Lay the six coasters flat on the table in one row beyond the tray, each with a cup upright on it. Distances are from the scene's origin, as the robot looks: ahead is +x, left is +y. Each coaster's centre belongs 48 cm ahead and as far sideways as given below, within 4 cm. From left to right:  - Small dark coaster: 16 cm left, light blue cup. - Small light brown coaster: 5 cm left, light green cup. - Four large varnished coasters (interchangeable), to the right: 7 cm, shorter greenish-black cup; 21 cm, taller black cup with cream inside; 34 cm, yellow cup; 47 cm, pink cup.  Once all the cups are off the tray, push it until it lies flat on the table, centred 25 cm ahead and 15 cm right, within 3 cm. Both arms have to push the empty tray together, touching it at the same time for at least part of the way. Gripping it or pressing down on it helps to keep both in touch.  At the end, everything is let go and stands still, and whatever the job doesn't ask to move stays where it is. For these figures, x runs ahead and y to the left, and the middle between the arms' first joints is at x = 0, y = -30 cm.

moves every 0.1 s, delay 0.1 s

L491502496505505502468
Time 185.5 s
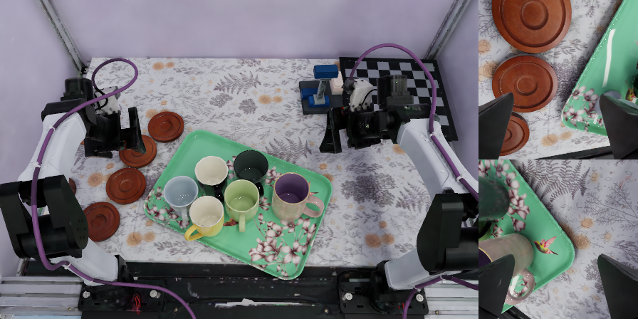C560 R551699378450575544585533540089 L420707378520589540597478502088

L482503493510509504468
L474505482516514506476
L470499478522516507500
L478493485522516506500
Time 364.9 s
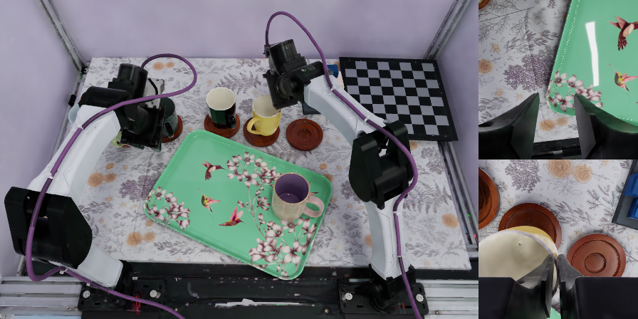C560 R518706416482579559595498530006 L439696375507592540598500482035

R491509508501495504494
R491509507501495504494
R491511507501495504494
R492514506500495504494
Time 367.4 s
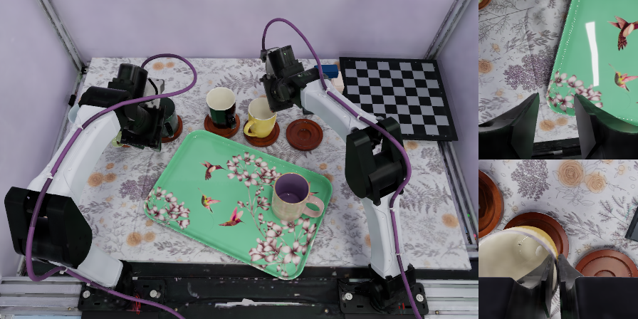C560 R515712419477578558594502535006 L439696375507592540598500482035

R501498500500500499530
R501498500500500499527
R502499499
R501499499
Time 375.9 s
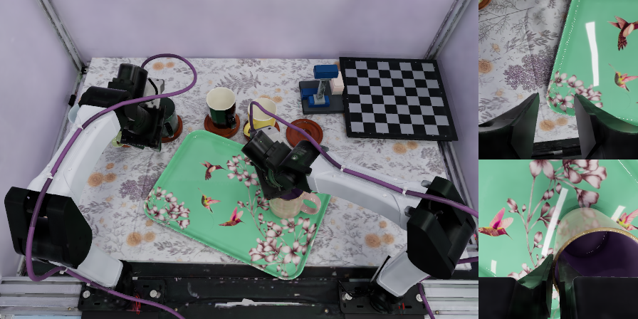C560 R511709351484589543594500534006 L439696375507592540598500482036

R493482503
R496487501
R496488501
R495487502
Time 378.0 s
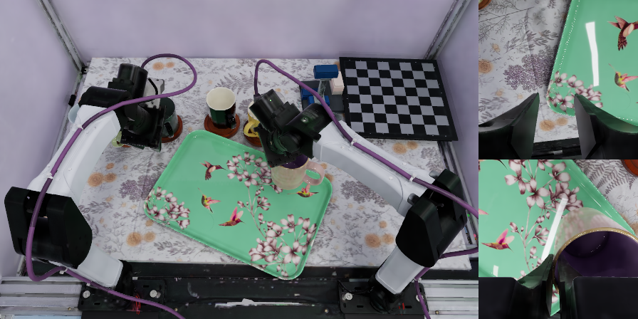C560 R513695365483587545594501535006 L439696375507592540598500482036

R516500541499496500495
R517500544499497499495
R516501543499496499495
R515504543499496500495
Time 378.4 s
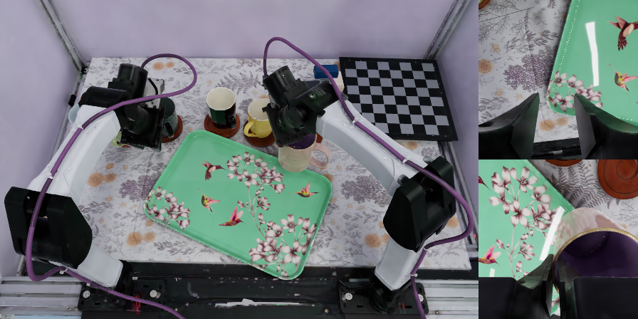C560 R518694378483588545594501534006 L439696375507592540598500482036

R516506542499496500495
R517506542499497500495
R511505530500497500495
R509508530500497501495
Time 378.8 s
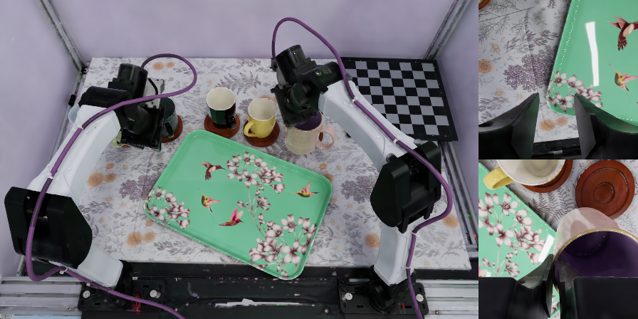C560 R524695392484588544594501533006 L439696375507592540598500482036

R509512530500497501495
R508512535501497502495
R506511528501497501495
R506514522502497501495
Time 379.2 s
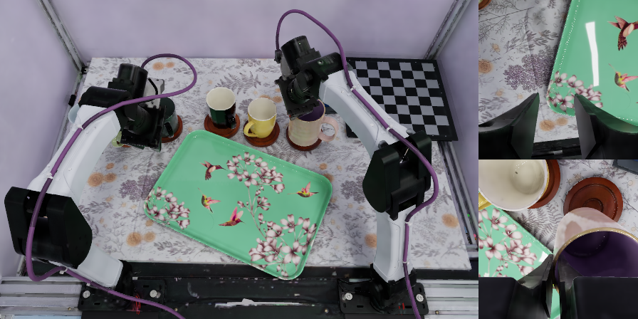C560 R526698400484589543594501533006 L439696375507592540598500482036

R502513518503497502495
R500514517504497502495
R499516517503498503495
R500518514502498502495
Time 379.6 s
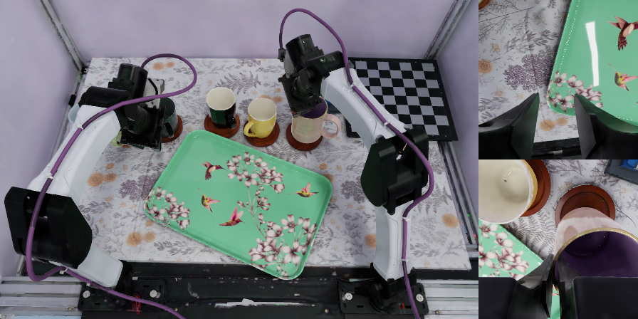C560 R528700404484588544594501533006 L439696375507592540598500482036

R500519510
R501518508
R501517507
R501517507
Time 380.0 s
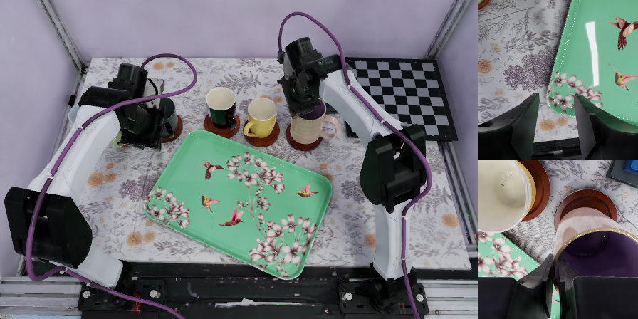C560 R528704405484589544594501533006 L439696375507592540598500482036

R501517508
R501514507501498501495
R500510508
R500508508
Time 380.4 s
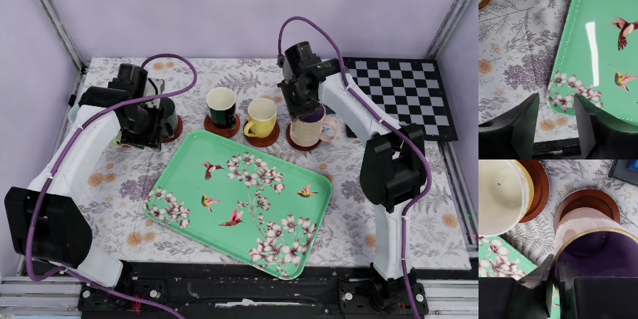C560 R528707405484589543594501533006 L439696375507592540598500482036

R500507507
R500505507502498502495
R500504507502498502495
R500505506
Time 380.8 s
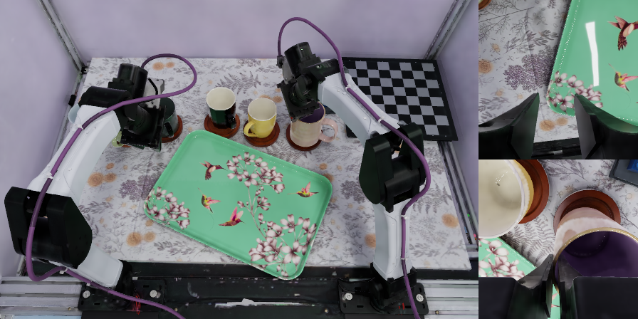C560 R528707406483588543594501534006 L439696375507592540598500482036

R501505504
R500505501
R499503499
hold
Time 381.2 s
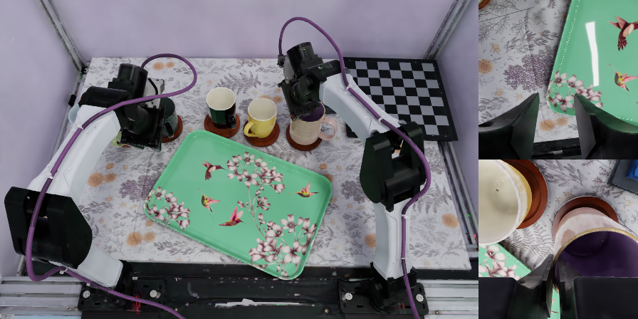C560 R528709407482588544594502535006 L439696375507592540598500482036

hold
hold
hold
R501499500500501500539 L504510509503506500508
R501499500500501500539 L509519518506512499508
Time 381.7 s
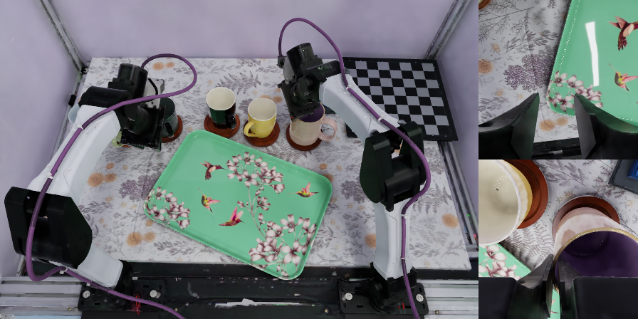C560 R528709407482588544594502535008 L439696375507591540598500482037

R503492493499501499533 L511534519504515499506
R507487484496501498500 L512546515500517499500
R509484480496501498500 L511544512499516500500
R510471474495506498500 L510542511499515499500
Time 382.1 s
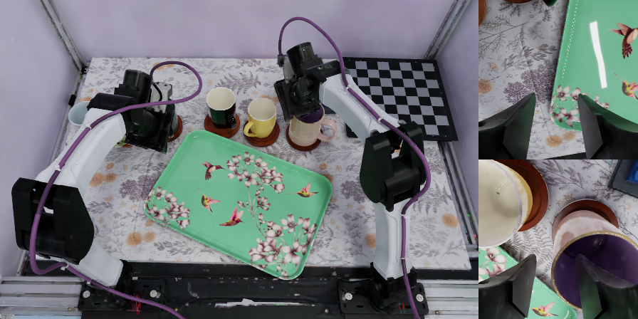C560 R528709407481588545594502535043 L440705379511591540596501471043

R508459470496511499500 L510539511501513499500
R507462472496511499500 L509531509501511498500
R506476461492514499500 L507529505500508498500
R505492449487515498500 L506525503500505498500
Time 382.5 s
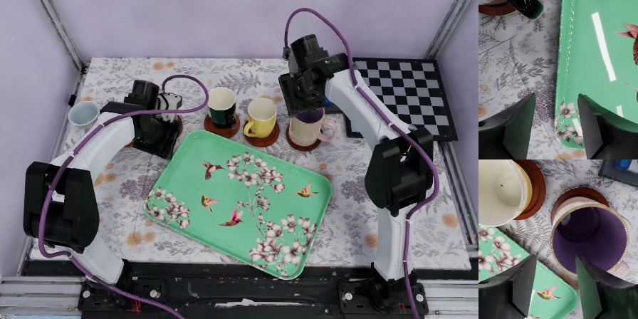C560 R530699403484587547596502529043 L442715381515592537592501462043

R505504445484515497500 L505522501500503498500
R506512440482517496500 L504518499499503499500
R508515438481518496500 L504512498
R509514443482517496500 L504507498
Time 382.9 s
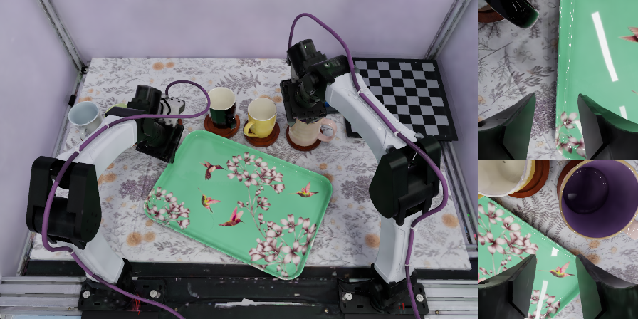C560 R530698391490592539599503517043 L442720382515591538592501460043

R509514442482518497500 L504507497
R509514442482519497500 L504507496
R508514447484517497500 L504507496
R508514445483518497500 L503507496
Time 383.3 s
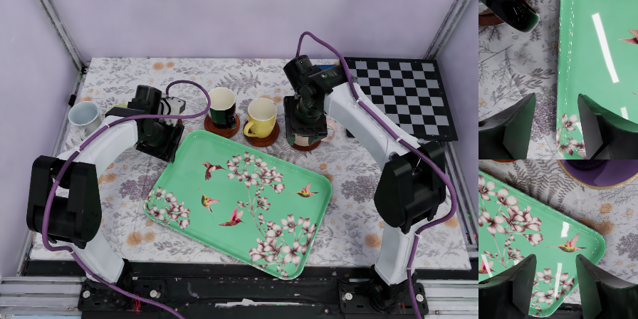C560 R531701380495595530600504504043 L442720382516591538591501459043

R508514444483518498500 L503505497
R509514445484517498500 L502503498
R509514442483517499500
R508514441483517500500
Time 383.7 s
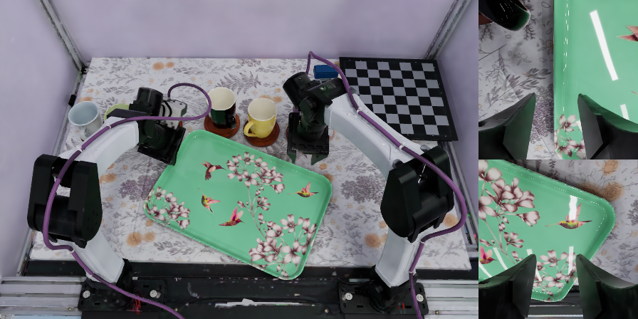C560 R532705369499598520599503490043 L443722381517592536591500458043

R507513444483515500500
R507514442482516501500
R507515441482516501500
R507515443482515501500
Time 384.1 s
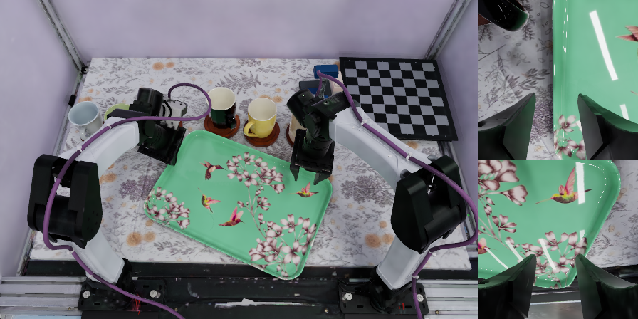C560 R534709357499599511597504477043 L443722381517592536591500458043

R507515443483514501500
R506515445485514501500
R507516446485513501500
R505515452488510501500
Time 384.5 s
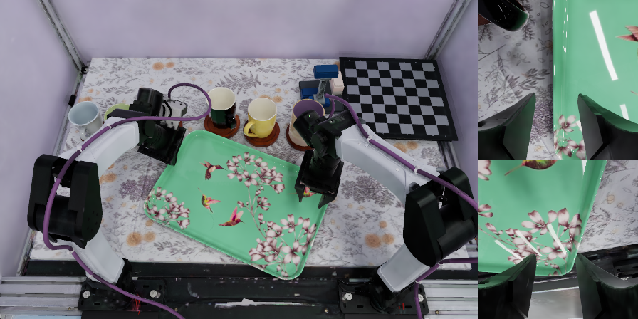C560 R536714344498600500594502466043 L443722381517592536591500458043

R503513461491508500500
R502512466492506499500
R502510469493504499500
R503509473493504498500
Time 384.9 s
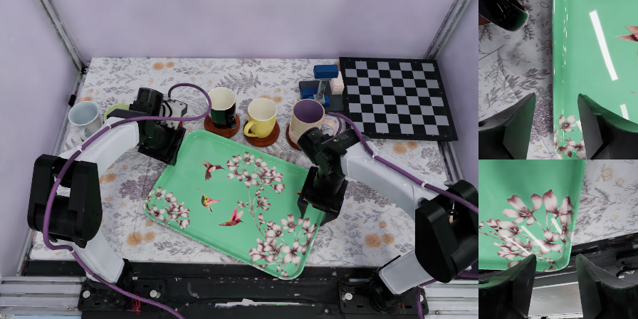C560 R537718335495600497592503461043 L443722381517592536591500458043

R504509477493503498500
R504509480492503497500
R505511481492503497500
R505512480492502497500
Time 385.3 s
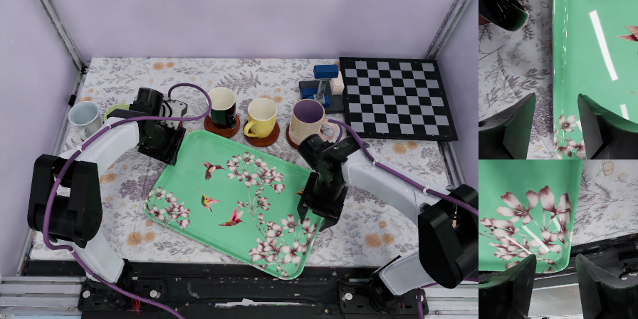C560 R537720333495600498591504460043 L443722381517592536591500458043

R505513479492502497500
R505510480492502497500
R505507482492502497500
R505504483492502497500
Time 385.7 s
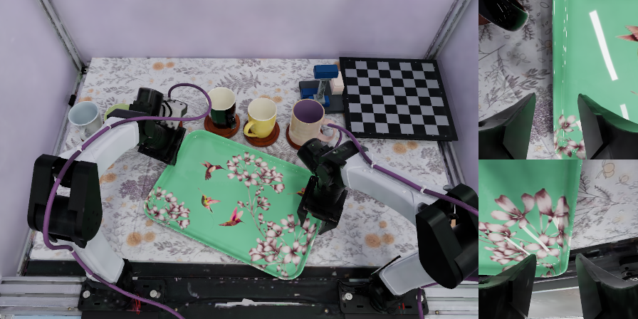C560 R537722332494600497591504460043 L443722381517592536591500458043

R505504483492502497500
R506504482492502496500
R506504482492502496500
R506503483492502496500
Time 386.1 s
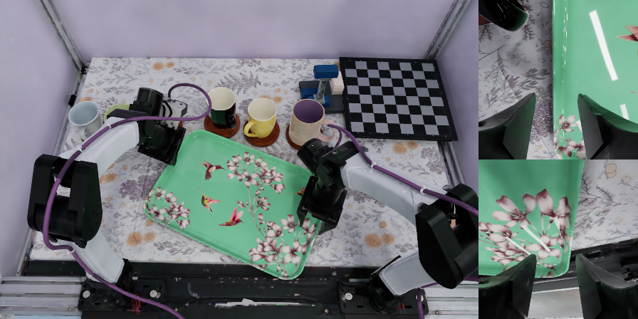C560 R537723332494600497591504459043 L443722381517592536591500458043

R505502487494501497500
R505501490495501497500
R504501493496500498500
R502501496
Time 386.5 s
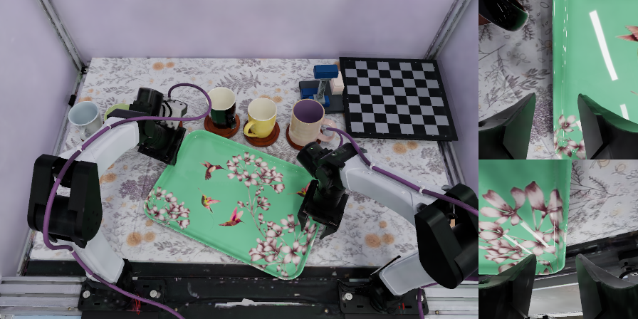C560 R537723329496600493591501458043 L443722381517592536591500458043

hold
hold
hold
hold
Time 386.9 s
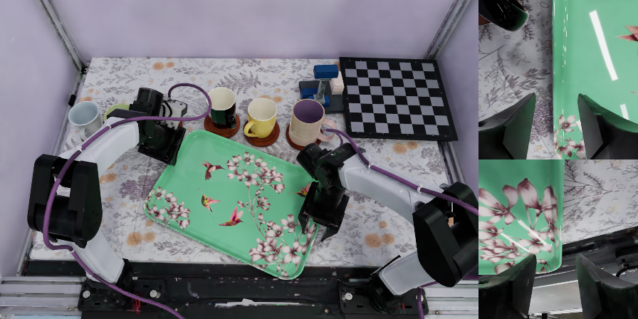C560 R538723328497600491591499458043 L443722381517592536591500458043

R500508502 L500507501501499500500
R500515503502500501500 L501513502
R501520504 L501517502
R499518507503499502500 L502515505
R497514510504499502500 L502515506
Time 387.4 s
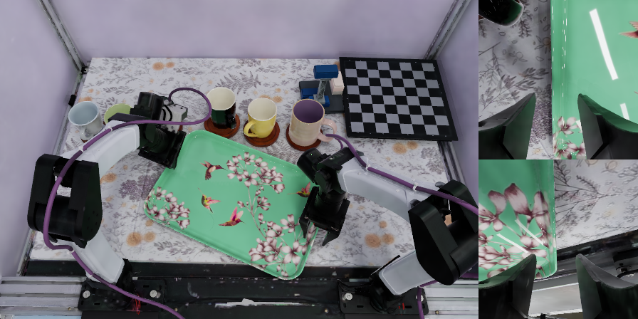C560 R539727326499599488591496458043 L443725380517592536591500458043

R497511510504500502500 L502514505
R497511509504500502500 L501513504
R499510507503500502500 L501512504
R499510506503500502500 L501512504
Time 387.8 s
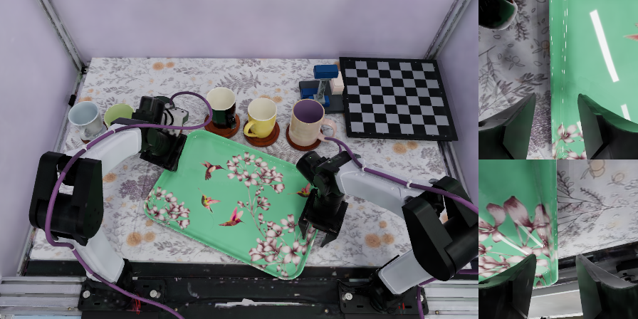C560 R539730327498599489591497458043 L443728380517592536591500457043

R499509506503499501500 L501512503
R498507507503499501500 L501510503
R498504508503500502500 L501507503
R498503507503500502500 L501504504
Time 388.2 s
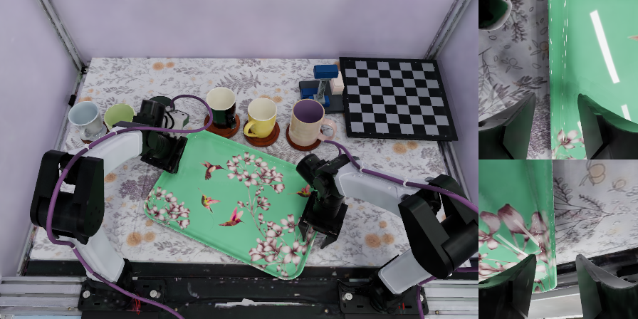C560 R539733326498599489591497458043 L443731380517591537591500457043

R498502507503499502500 L501504503
R499501506 L501504503
R499501507 L501504502
R499501506 L500504502
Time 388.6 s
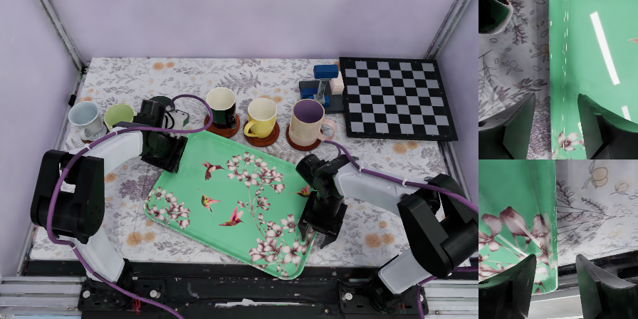C560 R539733327498599489591497458043 L443731381518591537591500457043

R499500504 L500502501
R500500502
hold
R501500500500500500460 L499500500499500500460
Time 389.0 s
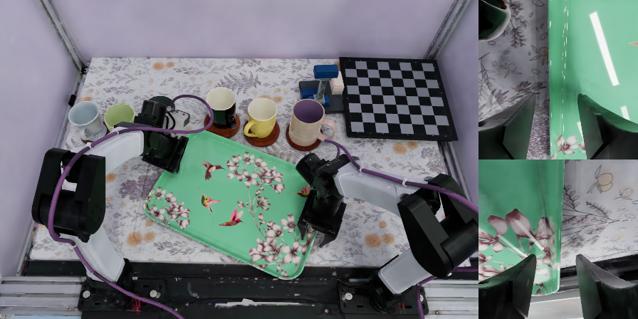C560 R539733328497600491591499459043 L444732381518591537591500458043

R500500500500501499460 L500500500499500500460
R500500500500501500469 L500500500499500500469
R499500500500500500493 L501500499499500499493
R499500500500500500493 L501500499499500499493
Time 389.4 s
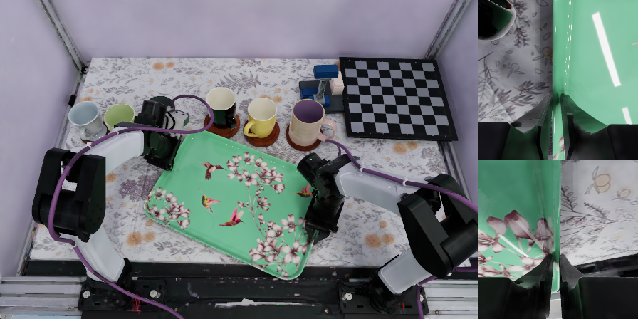C560 R539733327497599490591499458008 L443732381516591538591501459008

R499500500500500500493 L501500499499500499493
R500498499 L500498495
R501497497500498500493 L499497492499498499493
R501497496500496500493 L496497485499496499493
R501497494500495500493 L494497478499495499493
R500497494501493500493 L490498471499493499493
R499497495501492500493 L488498468498493499493
R496497497501492500493 L486498468497493499493
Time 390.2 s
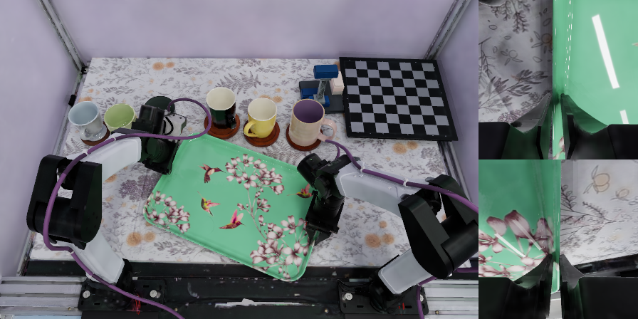C560 R539733327497599490592499461008 L442732377515591540592501462008

R495497499501492501492 L485498469497493499493
R492497502501491501492 L483498471497493499493
R490497505501491501492 L481498472497492500493
R487497509501490501492 L478498474497492500493
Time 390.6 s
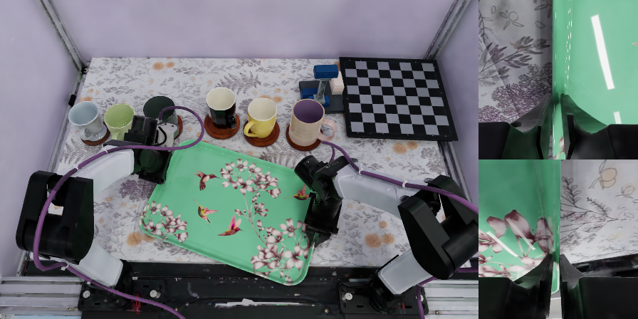C560 R539733326498599490595499468008 L438732369514591540595500468008

R485497511501490501493 L476499475498492500493
R484497513501490501493 L475499476498492500493
R483497514500490500493 L474498478498492501493
R482497516500490500493 L473498480498493501493
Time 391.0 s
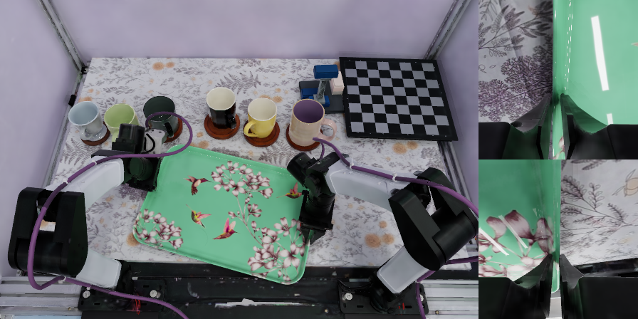C560 R536733328499599489597498474008 L432732365511591541597499475008

R481497517501490500493 L473499482498493501493
R480497518501490501493 L473499483498494501493
R480497518501490500493 L473498484498494501493
R479497520501490500493 L474498486498495501493
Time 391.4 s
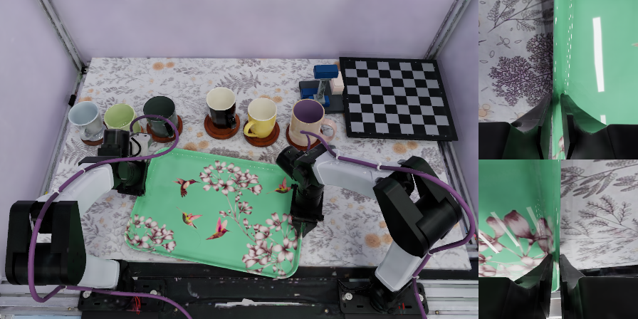C560 R531733333499599489598498481008 L425731362508591541599499483008

R479498519501491500493 L474498487499495501493
R479498519501491500493 L476498488499495500493
R479498519501492500493 L477499489499495500493
R479498519501492500493 L477499490499495500493
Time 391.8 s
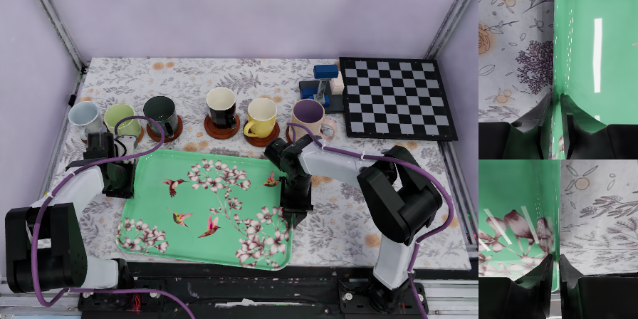C560 R525733338500599488599499489008 L417731359505591541600499490008

R480498518501493500493 L478498491499496501493
R484498514501494500493 L483498492
R486498512501495500493 L486499493500498501493
R487499511501496500493 L488499495
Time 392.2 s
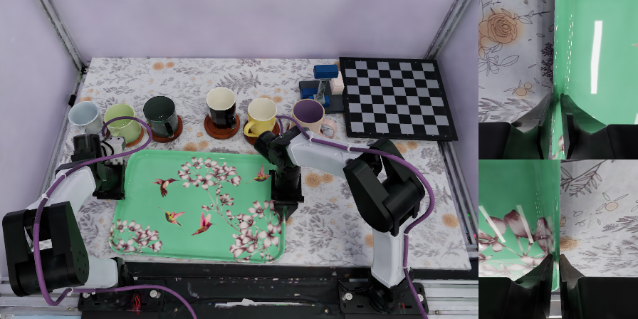C560 R521733343501599488600499494008 L412731358503591541600499496008

R487499511501496500493 L488499495500499501493
R487499510502496500493 L489499495
R488500509502496501493 L490500496499499501493
R488501509502497501493 L490501496
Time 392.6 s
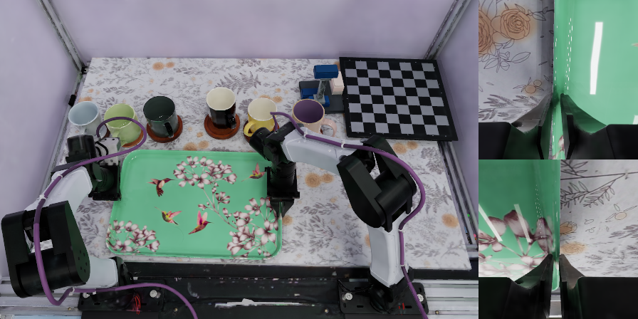C560 R518733345501599487600498496008 L409731358502591541600499498007

R488501510502497501493 L490501496499499501493
R488502510502497501493 L490501496
R489502508502498501493 L492502497
R491502506 L494502497
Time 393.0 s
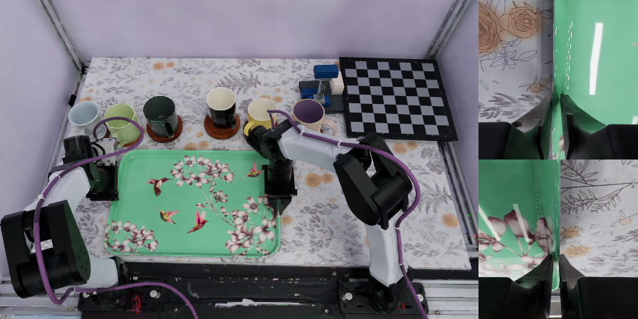C560 R517733347501599487600499498008 L408731358502591542600498499007

R492502505 L495501497
R492502505 L495502497
R492502505 L495502497
R492502505 L495502497
R492502505 L496501497
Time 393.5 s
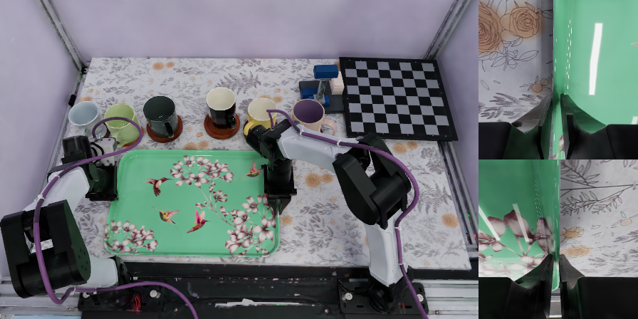C560 R517733347501599487600499498008 L407731358502591542600498499007

R494502504 L497501497
R494502504 L498501497
R495502503 L499501498
R495502503 L499502498
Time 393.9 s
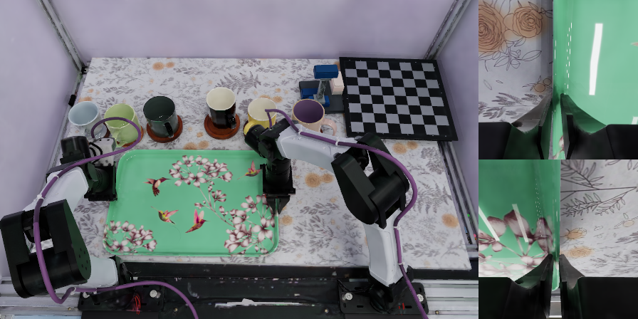C560 R516733347501599488600498499008 L407731358502591542600498499007

R496502503 L499501498
R496501503 L499502498
R496502503 L500501498
R496502503 L500501498
R496501503 L500501498
R496501503 L499501498
R496502503 L500501498
R496502503 L500501498
R496502503 L500501498
R496502503502499501537 L499501498499500501537
R496502503502499501537 L500501498499500501537
R497501502501499501532 L500501498499500500532
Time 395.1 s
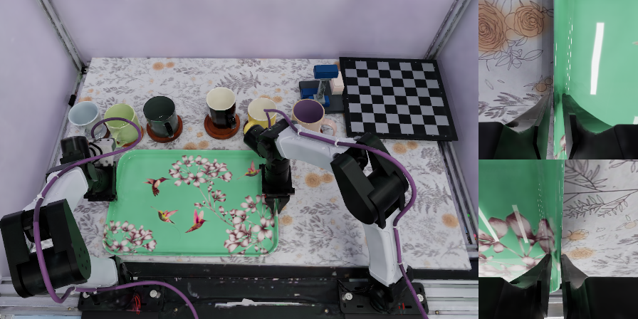C560 R513735349500600490600500501041 L406732356499592539600501499041

R506496499 L503497502
R510495498498502497500 L504496504503499498500
R510495497497502497500 L504496505504499498500
R508495497498502498500 L504496504503499498500
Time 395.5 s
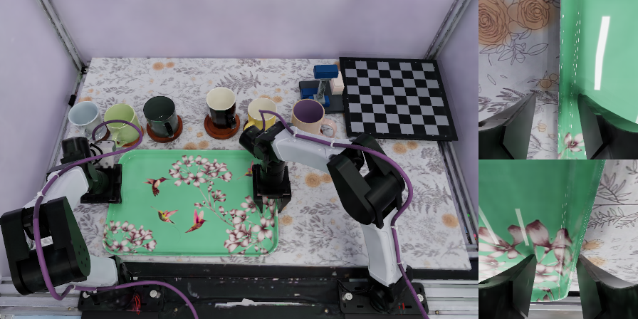C560 R512735349499600492600501501043 L405733356499593538600502499043

R512483493496501496500 L505489498501499497500
R514471489495501494500 L507481493498499496500
R515455495502500496500 L505464495498500496500
R516443502511499499500 L502450501500501498500
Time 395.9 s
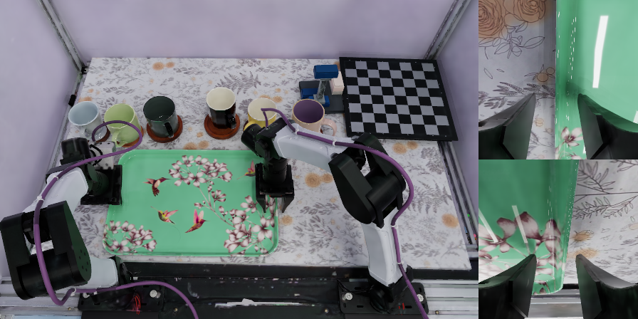C560 R515732348502599488600498500043 L406731354500593537600500499043

R532440502517498501500 L492439509503501499500
R546440502521499502500 L485438508504501499500
R555456497518499500500 L482451502
R555471495514499498500 L483464498
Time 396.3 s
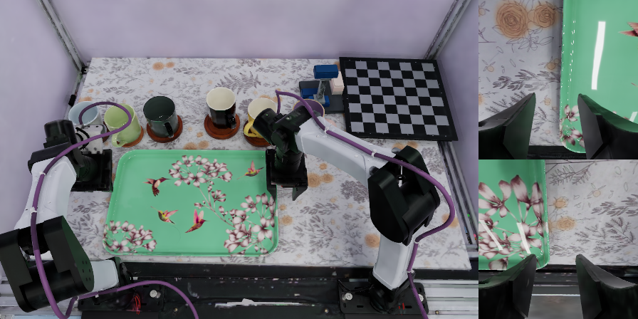C560 R522714350498600505600502499043 L403714357500591541600500500043

R545483495511498497500 L488474497498502499500
R530494497507497497500 L493484498498503499500
R524495497505497497500 L493487500
R521496499503497498500 L493490502
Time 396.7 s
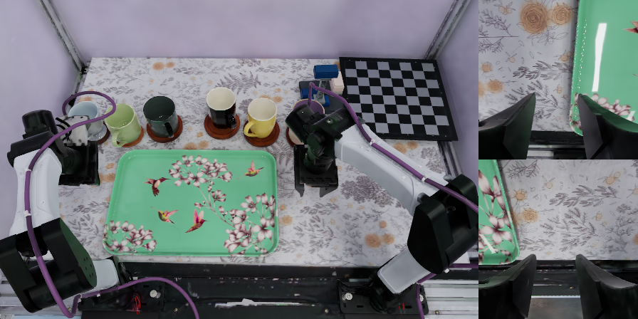C560 R536707348500599515600500498043 L399707356499591541600500501043

R522496499503497499500 L492489503500501499500
R521495498502498499500 L492488505
R517496496502497499500 L494489505
R513497496 L495491505
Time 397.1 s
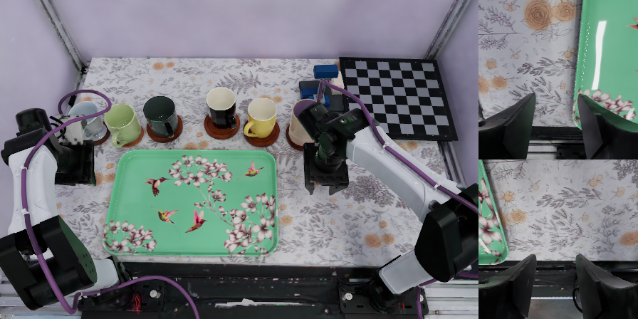C560 R541705349500598518600500498043 L397705356500592540600500501043

R512499496 L497494505
R512499496 L497495505
R512499497500499499500 L498495505
R512498496 L497495505
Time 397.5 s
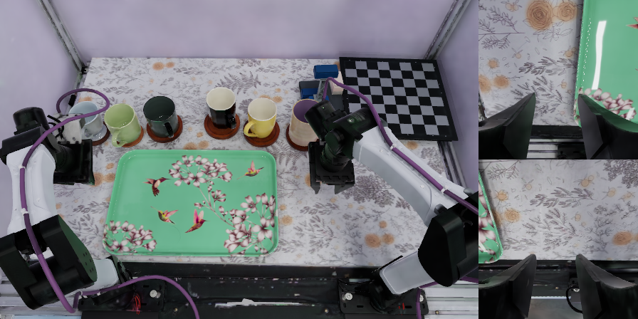C560 R544704349500598519600500499043 L397704356500592540600500500043

R509499496 L498496505
R506500496 L499497503
R503501496
R502501496
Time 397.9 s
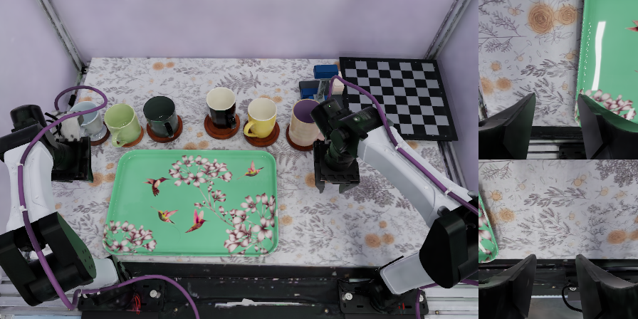C560 R546703349501598518600499499043 L396703357501591540600499500043

R502501496
R501501497
R501501498
hold
